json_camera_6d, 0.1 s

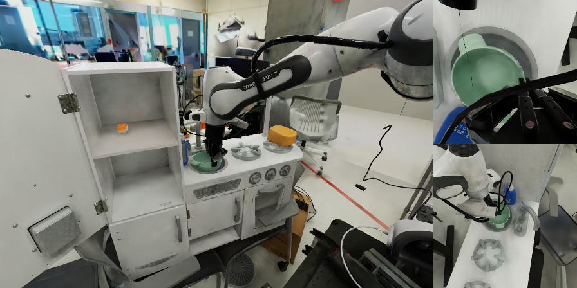R -9 73 767, -3 90 44, 49 40 -77, 4. Camera 426, 0 -90 -43
{"arm": {"position": [-0.009, 0.073, 0.767], "rotation": [0.870, -0.194, 0.453, 0.492, 0.400, -0.773], "gripper": 0.004}}

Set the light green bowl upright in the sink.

{"arm": {"position": [-0.008, 0.085, 0.775], "rotation": [0.870, -0.200, 0.451, 0.492, 0.402, -0.772], "gripper": 0.000}}
